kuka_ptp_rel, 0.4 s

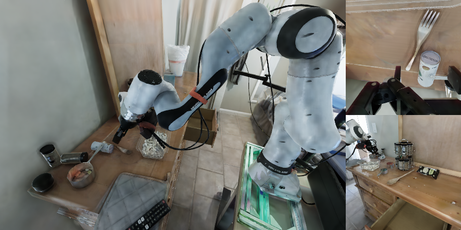R joints 17 20 7 -116 -37 160 37, 644 284 387, 48 3 -88, -29 95 -12, 68. Camera 238 599 817, 37 -75 -55, -88 -47 6

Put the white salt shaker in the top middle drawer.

PTP_REL {A1 2.49, A2 1.63, A3 -1.39, A4 2.12, A5 -2.65, A6 -0.55, A7 3.43}
GRIP(67.8)
